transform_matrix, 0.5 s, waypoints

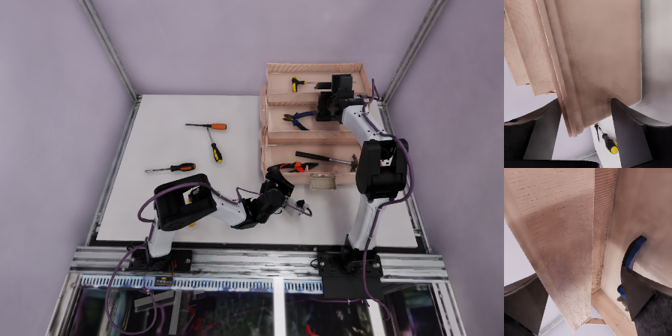R 558 -225 191, 78 0 -63, -63 -2 -78, 82. L 285 -68 87, 82 -46 -33, -29 16 -94, 60. Camera -205 -8 944, 52 2 -85, 3 -100 -1
right matrix: 0.015 -0.627 0.779 0.558 -1.000 -0.019 0.004 -0.225 0.013 -0.779 -0.627 0.191; gripper: 0.082
left matrix: -0.487 -0.288 0.824 0.285 -0.873 0.163 -0.459 -0.068 -0.003 -0.944 -0.331 0.087; gripper: 0.060

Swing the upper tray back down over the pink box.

right matrix: 0.014 -0.589 0.808 0.567 -1.000 -0.012 0.009 -0.226 0.004 -0.808 -0.589 0.204; gripper: 0.042
left matrix: -0.487 -0.286 0.825 0.284 -0.873 0.163 -0.459 -0.066 -0.004 -0.944 -0.329 0.074
